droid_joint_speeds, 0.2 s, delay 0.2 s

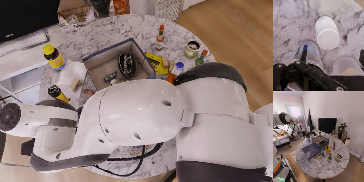R joints 39 45 -1 -84 -12 131 95, 581 429 148, 11 -11 -99, 75 66 1, 86. Camera 240 320 884, 35 -28 -89, -65 -76 -1

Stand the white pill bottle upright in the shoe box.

[0.00, 0.22, -0.01, 0.11, -0.01, 0.11, 0.02, 0.03]
